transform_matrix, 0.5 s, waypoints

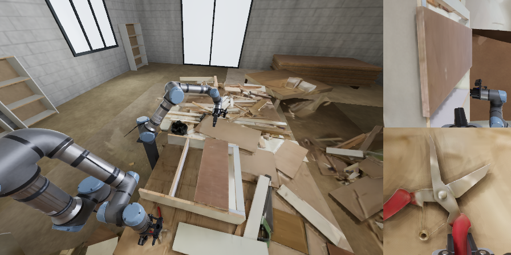R 356 -416 18, 0 0 -100, 3 -100 0, 17. L 643 351 215, -6 -95 -30, 1 -31 95, 0. Camera 623 -551 929, -15 75 -64, 98 19 0
right matrix: 1.000 0.029 -0.001 0.356 0.029 -1.000 0.000 -0.416 -0.001 0.000 -1.000 0.018; gripper: 0.017
left matrix: 0.998 0.007 -0.059 0.643 -0.054 -0.305 -0.951 0.351 -0.025 0.952 -0.304 0.215; gripper: 0.000

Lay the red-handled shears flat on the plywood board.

right matrix: 0.999 0.037 -0.001 0.382 0.037 -0.999 0.000 -0.418 -0.001 0.000 -1.000 0.191; gripper: 0.000
left matrix: 0.998 0.007 -0.058 0.643 -0.053 -0.307 -0.950 0.351 -0.025 0.952 -0.306 0.215
